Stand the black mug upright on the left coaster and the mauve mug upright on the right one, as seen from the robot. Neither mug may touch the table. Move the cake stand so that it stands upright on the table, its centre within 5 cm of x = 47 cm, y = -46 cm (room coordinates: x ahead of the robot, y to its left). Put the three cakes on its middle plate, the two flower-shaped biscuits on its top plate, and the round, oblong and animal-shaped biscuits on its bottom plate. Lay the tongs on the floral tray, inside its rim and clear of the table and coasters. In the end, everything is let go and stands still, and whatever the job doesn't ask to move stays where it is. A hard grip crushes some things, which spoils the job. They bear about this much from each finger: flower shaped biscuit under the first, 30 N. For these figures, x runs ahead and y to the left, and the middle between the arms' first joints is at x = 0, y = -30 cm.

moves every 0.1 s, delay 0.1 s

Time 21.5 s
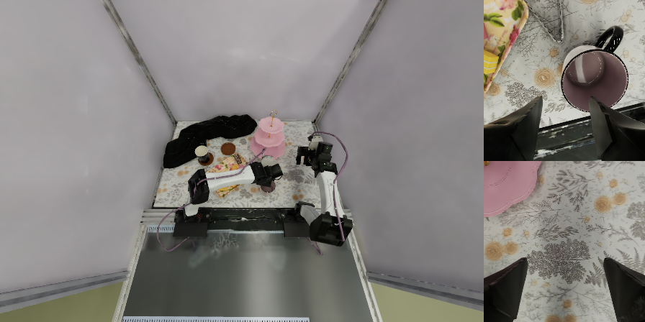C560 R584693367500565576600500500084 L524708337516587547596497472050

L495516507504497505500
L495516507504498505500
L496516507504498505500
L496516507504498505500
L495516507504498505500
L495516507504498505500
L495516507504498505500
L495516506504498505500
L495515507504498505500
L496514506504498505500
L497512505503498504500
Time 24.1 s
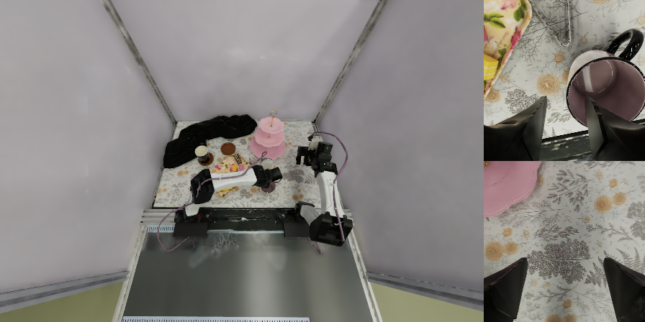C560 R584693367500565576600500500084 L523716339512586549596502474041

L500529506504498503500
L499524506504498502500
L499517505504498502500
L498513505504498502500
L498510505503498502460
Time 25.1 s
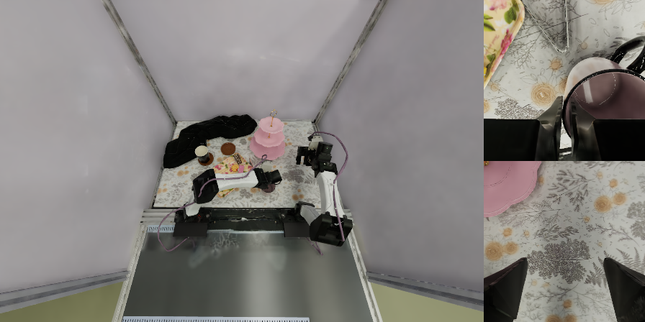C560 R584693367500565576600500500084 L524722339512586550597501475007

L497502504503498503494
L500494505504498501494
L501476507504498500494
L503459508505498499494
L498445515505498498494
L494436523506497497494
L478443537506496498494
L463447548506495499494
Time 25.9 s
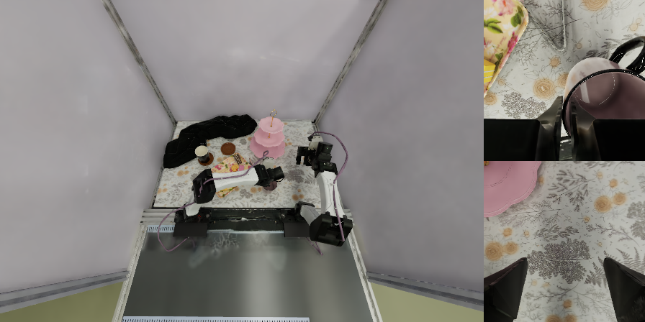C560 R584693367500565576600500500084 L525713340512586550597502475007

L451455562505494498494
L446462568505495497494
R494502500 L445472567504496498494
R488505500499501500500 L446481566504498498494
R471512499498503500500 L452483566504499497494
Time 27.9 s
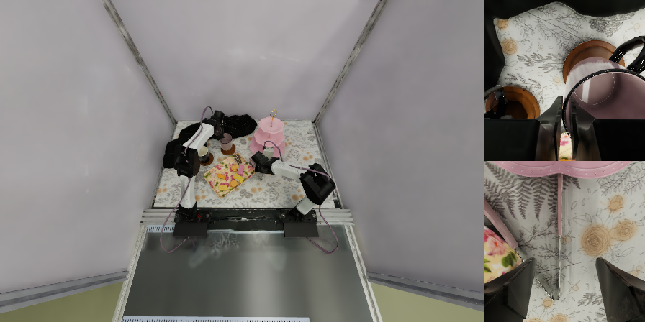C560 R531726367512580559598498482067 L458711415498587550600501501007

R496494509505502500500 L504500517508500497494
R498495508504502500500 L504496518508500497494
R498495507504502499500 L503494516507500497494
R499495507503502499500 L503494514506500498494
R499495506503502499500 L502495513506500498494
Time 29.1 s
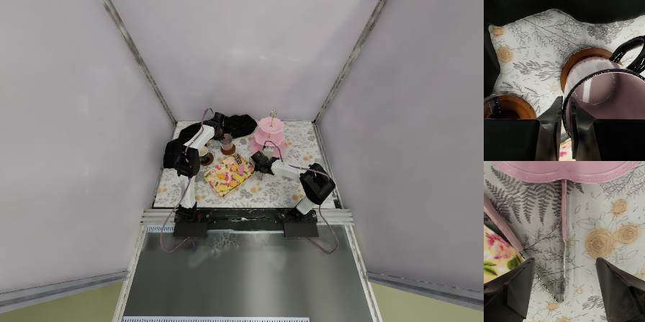C560 R530726368512579560598500481067 L459713418499585553600500501007

R498496506503501499500 L501497507
R498495506503501499500 L501498506
R498495506503501499500 L500498506
R498495505 L500498506
R497495505 L500498506
R497495505 L500498506
R497495505 L500498506
R497495505 L500498505
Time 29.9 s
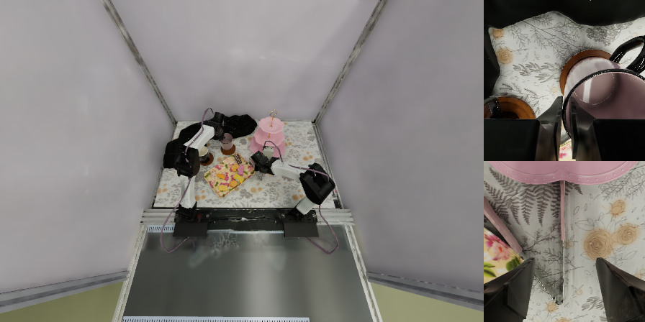C560 R530726368513579561598499481067 L459713418500584554600500501007

R497495505 L501498505
R497495505 L501497503
R496495504 L501497503
R497496503 L501497503
R498498502 L501497503
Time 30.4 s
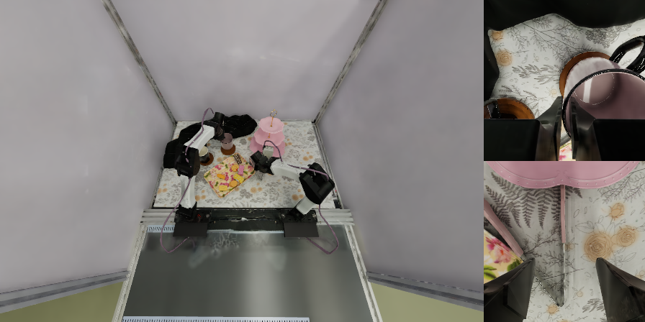C560 R530726369514577562598499480067 L459713419500584554600500501007

R498498502 L501497503
R498498501 L501496502
R497498501 L501496503
R498498501 L501496502
R498499502501500501495 L501498502
R498501502500500501495 L501500501
R498504502500500501483 L501505500499501500494
R498507501500500501486 L501511497
R499510501501500501477 L501516495497501501494
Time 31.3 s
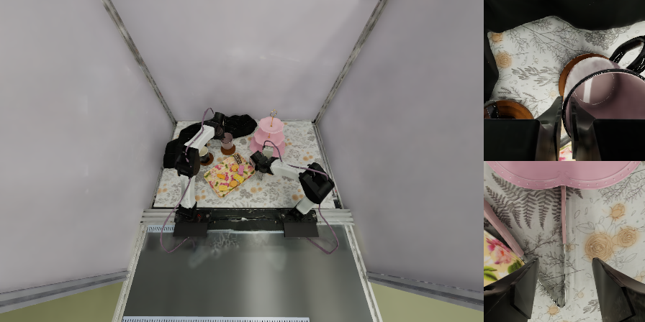C560 R530726369514577562598499480054 L459713419500583555600499501007

R500512501501500501486 L501520494496501501494
R501517499500500501484 L500520495496500501494
R504522497499500500493 L500520495497500501494
R505525496498500499495 L500519494497500501494
R505525497 L499517492496501502494
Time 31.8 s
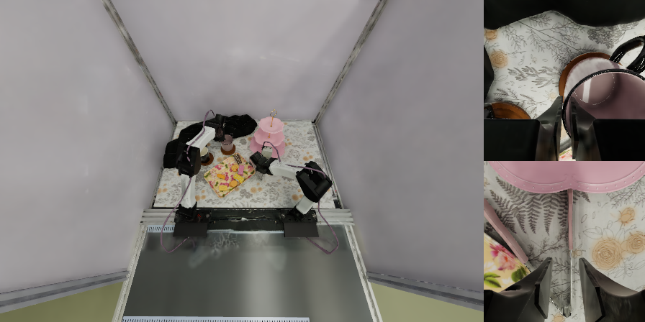C560 R529729371513576563598501480030 L459719419499585553600500501007

R504521497 L499515492496501502494
R505517497 L498514491495501502494
R505512496 L498514490495501502494
R505509496 L497516488494501503494
R506508495499500499471 L497515488494501503532
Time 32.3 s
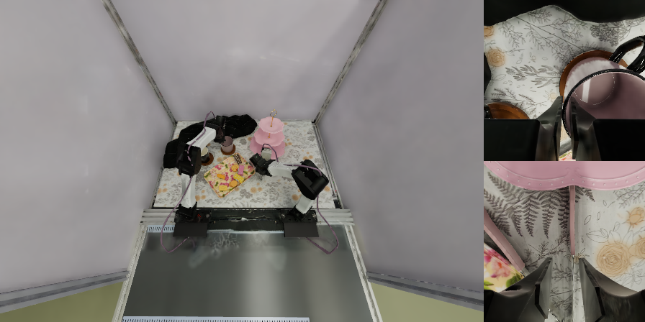C560 R528733371512576564598501480030 L459721418499586552600501501007

R507509494498500499471 L497514488494501503532
R507509494498500499482 L497514488494501503529
R505508494 L497514487494501503500
R505508494 L497503486493501503500
R505508494 L497492486493501503500
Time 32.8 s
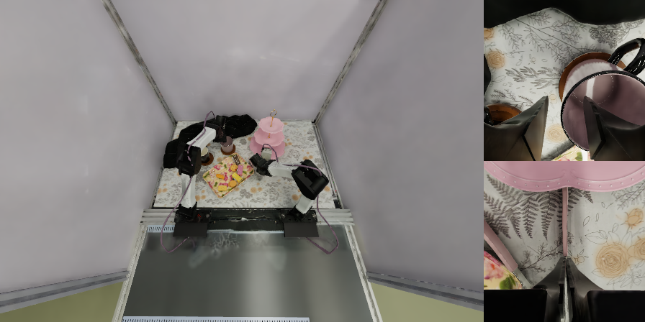C560 R529733371513576564598500479002 L459721419499585552600500501038

R505508494 L496487485494501503500
R505508494 L495484485494500503500
R505508494 L485481476495499503507
R505508493497499499499 L477471469497498503507
R506508492496499499499 L461461458502497503514
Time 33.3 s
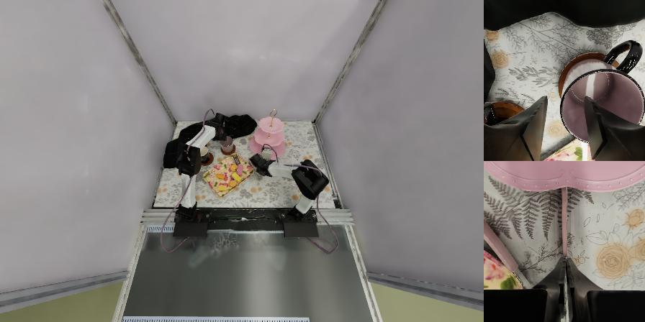C560 R528734372513575565598501479002 L459715419499585553600500501044

R507508490496499499499 L449455448505496503509
R509508487496499499499 L436457444507494504516
R511508483496499498499 L432460448509494504510
R515508478495499498499 L433467450509494504516
R518508473495499497499 L435473449508495505510
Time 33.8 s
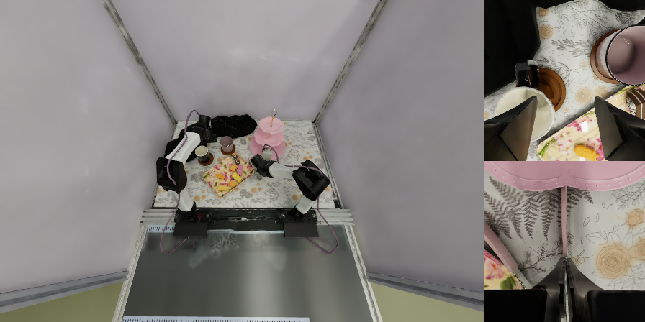C560 R529733371512574566598503479002 L441698403496578562600499508063

R519508470494499497499 L438479447508495505514
R519508470494499497499 L441483444508496504508
R518507470494499497499 L445490440508497504510
R518507469494499497499 L448495439508497503505
R519507466494499496499 L456501442507498503506
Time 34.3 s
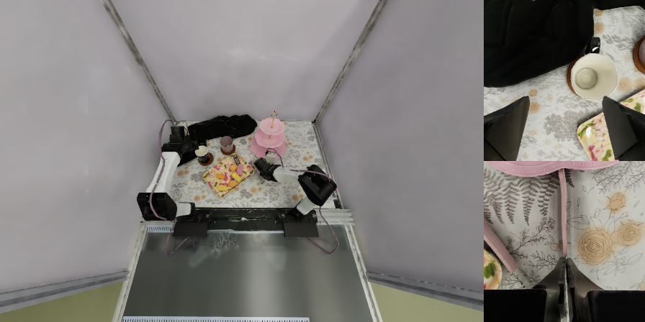C560 R533733365511574566598504479002 L416685383485565574598500519081

R521507464495499496499 L461505446505499502500
R523507461495499496499 L472509457502502501500
R526507459495500496499 L480513466499504500500
R526507460495500496499 L492517477496506500500
R526507461495500496499 L499520484493506499500
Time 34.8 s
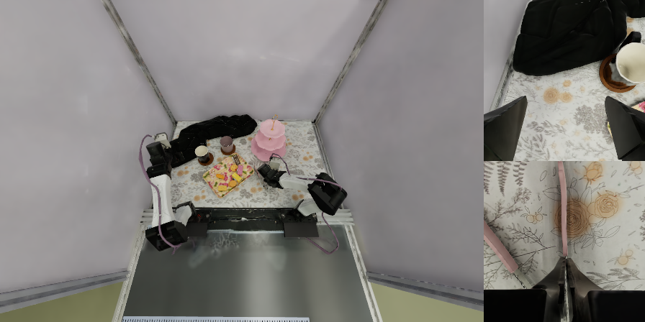C560 R539734355510575566598504480002 L400680366478554581596500526085

R524507466495500496499 L505521489492506498500
R522507470495501495499 L506521491492504497500
R518507476495501495499 L505521491492503497500
R515506480495501495499 L505521491492502497500
R514506484496500495499 L504521490492502497500
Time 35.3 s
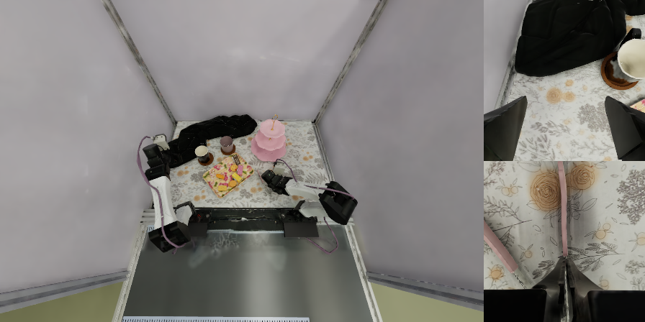C560 R543734347510575565598504480002 L399680365480553583597501523085

R513506487496500495499 L504521490492501497500
R511506489496500496499 L504521490492501497500
R510506490496500496499 L504521490492501497500
R510506490496500496499 L504521490492501497500
R510506490496500496499 L504521490492501497500
R510506490496500496499 L504521490492501497500
R509506491496500496499 L504521490492501497500
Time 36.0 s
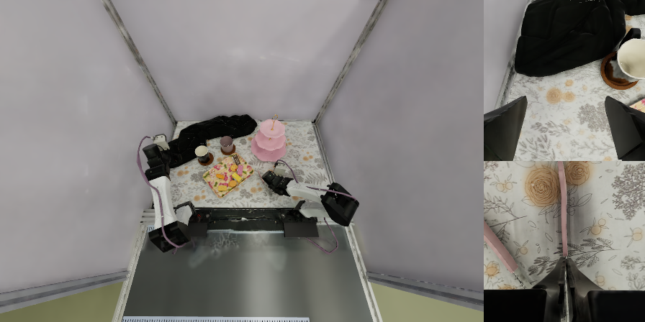C560 R544734346511575565598504480002 L399680365481553582598501522085

R507506492496500496499 L504520491492501498500
R506506493497499497499 L503515493494501498500
R506506493497499497499 L501508496497501499500
R506506493497499497499 L501504499
R505506493497499496499 L500503499
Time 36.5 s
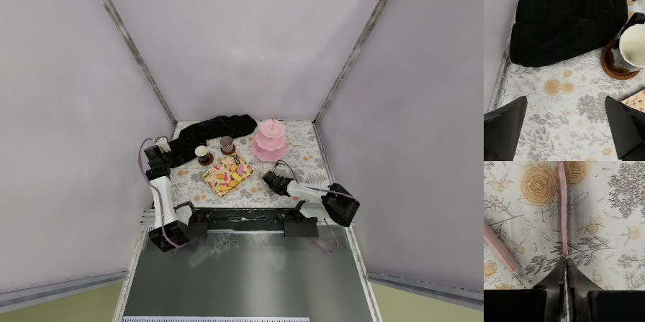C560 R545734345511575565598504479002 L400684363483558579598500521085

R505506493497499496499 L501503500
R505506493497499496499 L501503500
R505506494496499497499 L501503499
R505506494496499497499 L501503499
R505506494496499497499 L501502500
R505506494496499497499 L500502500
R505506494496499497499
R505505494497499497499
R505505494497499497499
R504505494497499497499
R505505494497499497499 L500502500
R504505494497499497499
R505505494496499497527
R506506493496499496527
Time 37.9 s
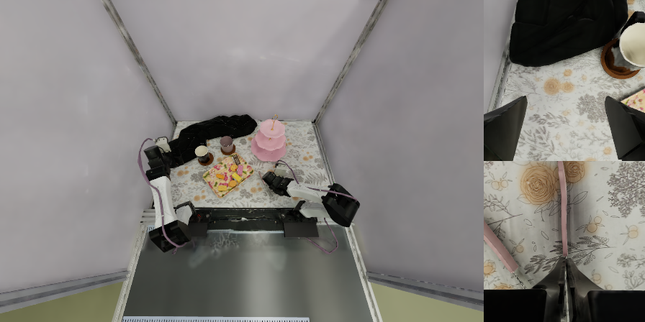C560 R545734345512575565598503479004 L400685363483558579598500521085

R505506493496499497523
R499500499499499500500
R494489503
R493481505502499503500
R492474506503499503500
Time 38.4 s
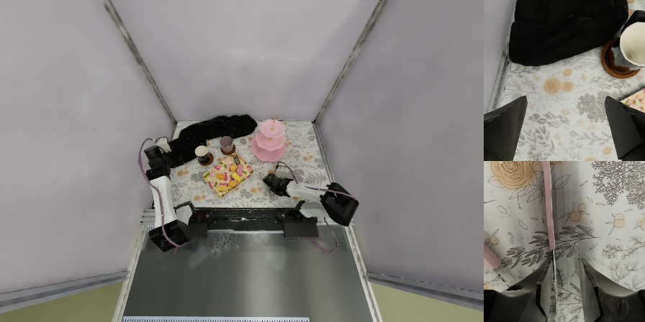C560 R550737340517579558598494480028 L400685363483559579598500521085

R489467509504499504500
R484464513505498505500
R483465513505497506500
R473466514506492506500
R462464516508486507500
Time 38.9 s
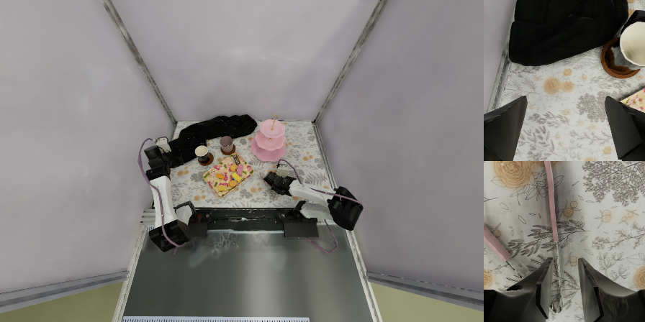C560 R550730340517580558598493480028 L400685363483559579598500521085

R439466520510478508509
R422468524512473510509
R406474528513469511511
R397476531514468513505
R390475533515467515509
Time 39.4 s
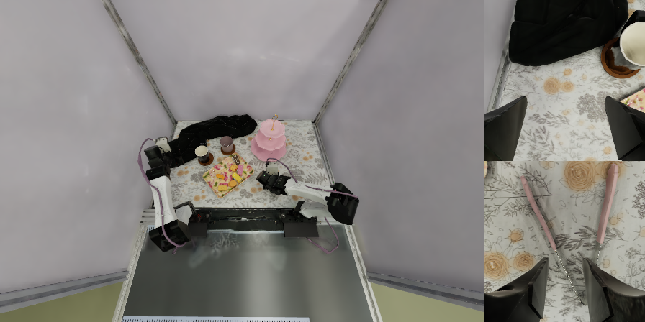C560 R531727343499578563599493510041 L400685363483559579598500521085

R385470534516466518506
R381467534517465519509
R380466532517464520505
R379465530517463519509
R379463528517463520506
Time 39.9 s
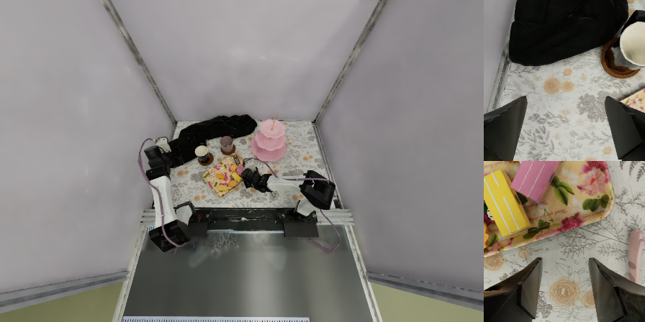C560 R503729349473573562590498543052 L400685363483559579598500521085

R383464526517462520508
R387465524516462520500
R402471520515464518505
R416479517514466517500
R437483515513473516500
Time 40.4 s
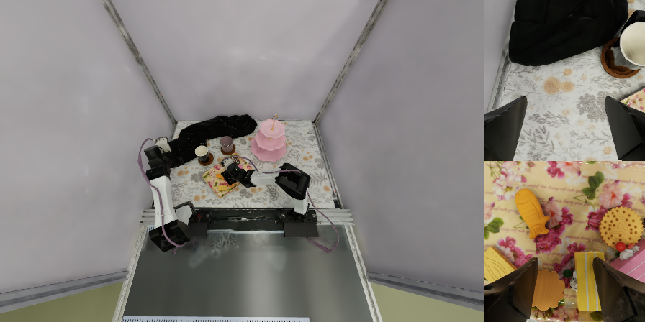C560 R472730356444565551567501574061 L400685363483559579598500521085

R452489513511479514500
R465491509508485512500
R472490507506490510500
R478487506504493509500
R480483507504495509500
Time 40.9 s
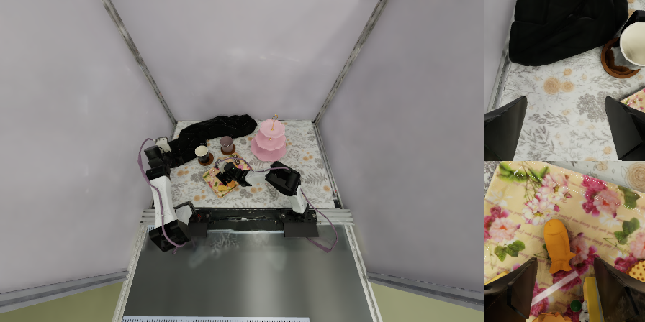C560 R462734358431558542552499585062 L400685363483559579598500521085

R481479508504497509500
R481479508504497509500
R481478509505497509500
R481478509505497509500
R482478509505498509500
R482479509504498509500
R482478509504498509500
R482478510504498509500
R481478509504498509500
R481478509505498509500
R482478509504498509500
R482478510504498509500
R482478510505498509500
R482478509505498509500
R482478509505498509500
R482478510504498509500
R482478510504498509500
R482478510505498509500
R482478509505498509500
R482478509505498509500
R482478509505498509500
R482478510505498509500
R482478510505498509500
R482478510504498509500
R483478509504498509500
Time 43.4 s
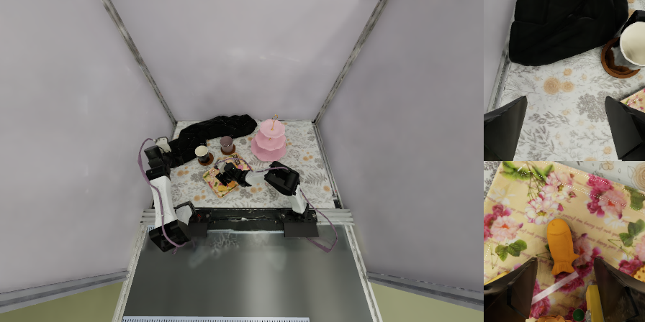C560 R461735357430558541550500587062 L400685363483559579598500521085

R483478509504498509500
R481476510505497509500
R478474510506496510500
R476473511506494511500
R474473512507493512500
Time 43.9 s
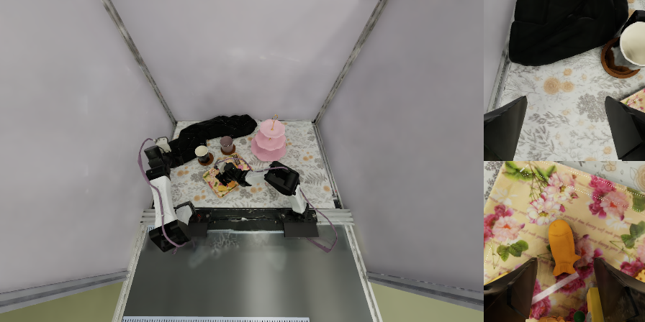C560 R461735357429558540549500587062 L400685363483559579598500521085

R472472513507493513500
R470470514508492514500
R472470513508494513500
R475473512507495512500
R477476512507497511500
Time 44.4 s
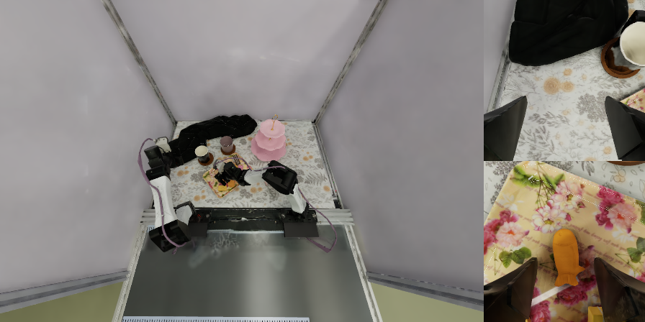C560 R458735357425556536543501590062 L400685363483559579598500521085

R477479512506497511500
R478481512506498510500
R481484511506498510500
R484487509505498509500
R486490508504498508500
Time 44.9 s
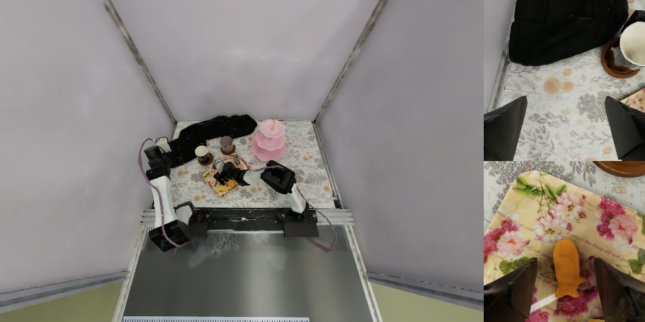C560 R455735359423552536542500591062 L400685363483559579598500521085

R489492507504498507500
R491495506503498506500
R493498505503499505500
R494498504502499504500
R496498504502499504500
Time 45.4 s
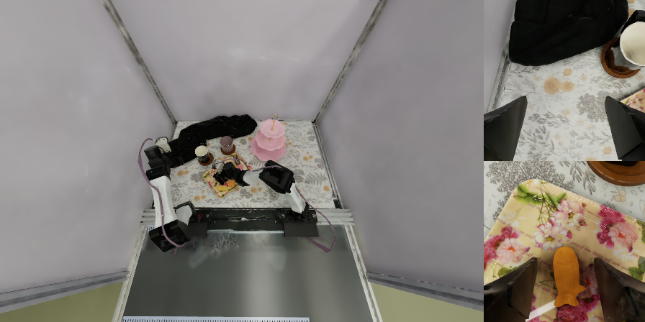C560 R454735359421549536542500591062 L400685363483559579598500521085

R497498503502499503500
R497498503502499503500
R497498503502499503500
R497498503502499503500
R497498503502499502500
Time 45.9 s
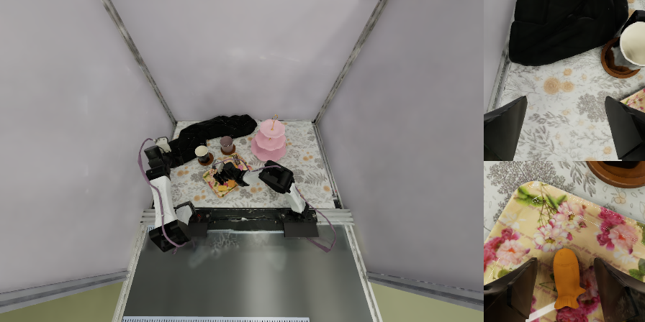C560 R453735360420548536542500591062 L400685363483559579598500521085

R498498503
R498498503
R498498503
R498498503
R498498503
R498498503
R498498502
R499498502
R499498502
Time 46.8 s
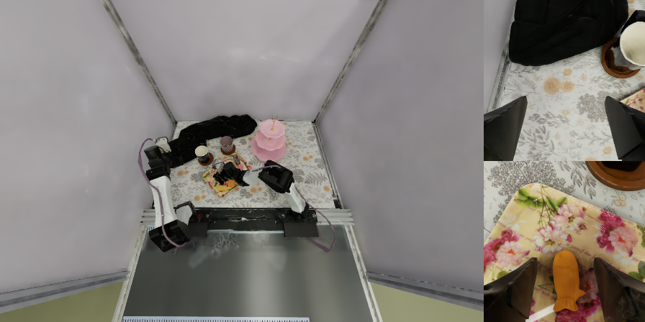C560 R453735360419547536541500591062 L400685363483559579598500521085

R499498501
hold
R500499501
R500499501
R500498501
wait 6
R500499501500500501494
R500499501500500501494
R500492501500500501488 L504502498500502500500
R500485501500501501488 L508504496500505500500
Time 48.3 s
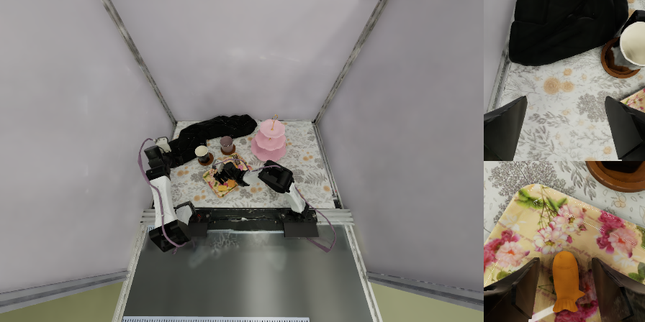C560 R453735360419546536540500591056 L400685363483559579598500521085

R503468502500501501488 L518511492500513500500
R506452502500501501488 L527516488501520500500
R521442506500502501488 L540521484502529499500
R531436510502503504488 L549524481502535499500
R551451513502504505488 L554526480502538499494
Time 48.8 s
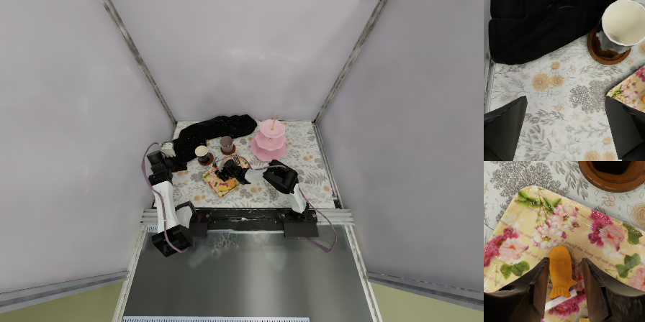C560 R457728361420548537542500591035 L407690359498559581600499504085

R565470515501504504488 L557527479502540498494
R573484515501504503488 L559528479502542498492
R571484517503503505488 L562528478503543498500
R567478517505502508489 L563527477503544498495
R564473518507501510491 L562527476503543498500
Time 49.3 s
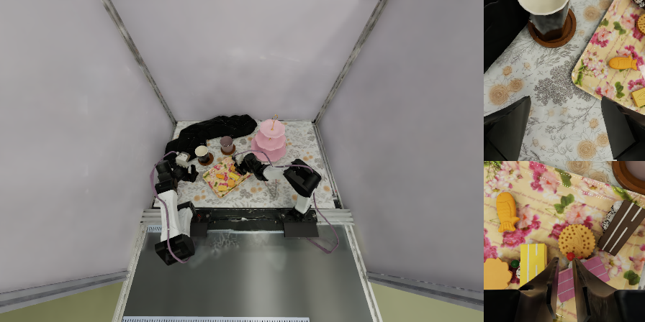C560 R490725368427551545552501585011 L428702351537556574590499456076

R563472518507501510494 L560526475503542497495
R563474518507500509495 L559526475503542497500
R563477517507499508500 L557525476504541497495
R563479516507498507500 L555523479505541497500
R563482514507498506500 L550522483506540496500
